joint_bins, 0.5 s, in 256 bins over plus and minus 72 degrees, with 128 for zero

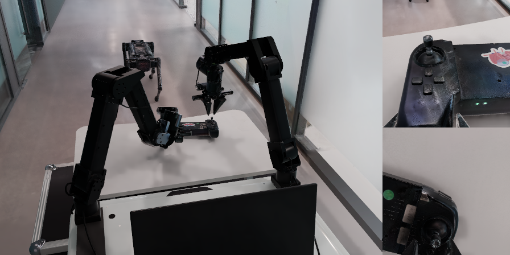R joints 15 113 97 -65 1 9, 398 -179 79, 9 3 -100, 15 -99 -1, 22. L joints -53 115 45 42 -36 -16, 358 2 34, 89 -20 -42, -23 -97 -1, 40. Camera -804 206 722, 84 -21 -49, -24 -97 0

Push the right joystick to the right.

128 128 128 128 128 128 64 128 128 128 128 128 128 82
